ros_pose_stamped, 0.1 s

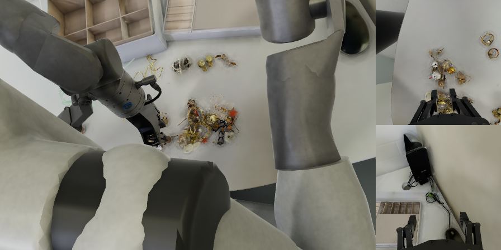R 474 -230 235, 83 11 -55, 14 -99 1, 72. L 218 1 43, 1 0 -100, 92 40 1, 22. Camera -35 -363 813, 31 36 -88, 19 -93 -31
right_pose: {position: {x: 0.4738, y: -0.2298, z: 0.2349}, orientation: {x: -0.878, y: -0.064, z: -0.473, w: 0.029}}
right_gripper: {position: 0.0724}
left_pose: {position: {x: 0.2177, y: 0.0011, z: 0.0426}, orientation: {x: 0.549, y: 0.836, z: 0.003, w: 0.004}}
left_gripper: {position: 0.0216}

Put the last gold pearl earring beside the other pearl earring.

left_pose: {position: {x: 0.2153, y: 0.0009, z: 0.0419}, orientation: {x: 0.552, y: 0.834, z: 0.002, w: 0.003}}
left_gripper: {position: 0.0206}
